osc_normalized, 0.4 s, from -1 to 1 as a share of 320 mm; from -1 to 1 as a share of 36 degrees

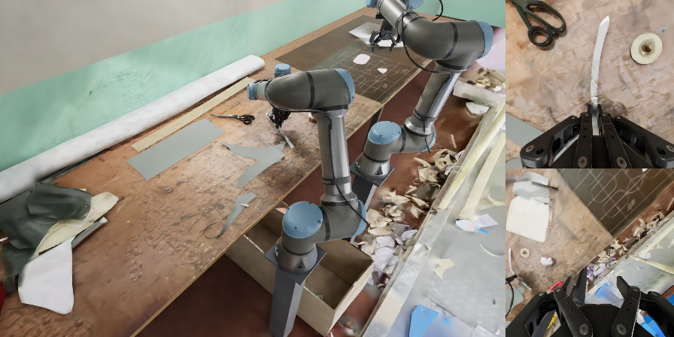R 246 -714 357, -1 0 -100, -70 -72 0, 87. L 496 -228 48, 0 0 -100, -40 -92 0, 13. Camera -257 819 962, 48 -54 -69, -75 -67 0

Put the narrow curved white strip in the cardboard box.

[0.000, 0.000, 0.000, 0.000, 0.000, 0.000, -1.00, -0.001, 0.001, 0.265, 0.000, 0.000, 0.000, 1.00]
